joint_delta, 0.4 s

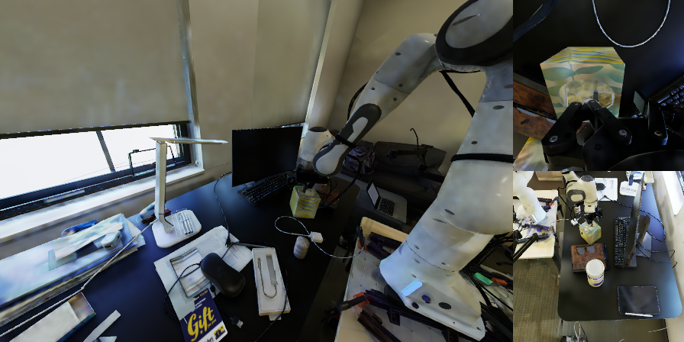R joints -20 10 1 -148 -23 166 57, 451 -152 127, 10 -14 -99, 80 60 0, 62. Camera 237 543 576, 51 -73 -45, -79 -61 8

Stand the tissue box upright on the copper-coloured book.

R505522489508477514517499
